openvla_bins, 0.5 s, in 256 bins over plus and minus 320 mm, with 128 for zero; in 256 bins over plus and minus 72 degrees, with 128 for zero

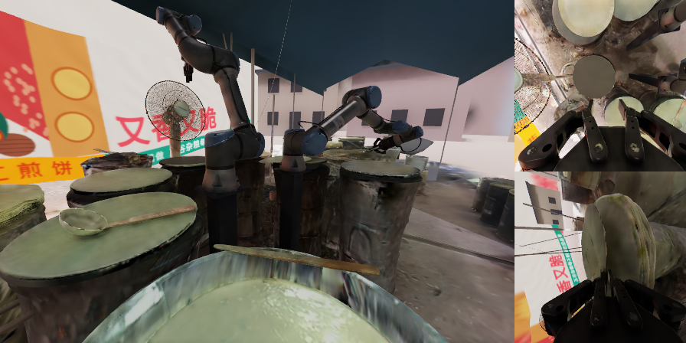R 873 -166 1498, -50 28 82, 25 95 -17, 10. L -428 -571 1230, -1 97 23, 56 19 -81, 52. Camera 288, 0 -97 -23

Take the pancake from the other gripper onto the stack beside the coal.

128 127 128 128 128 128 93 128 128 128 128 128 128 152
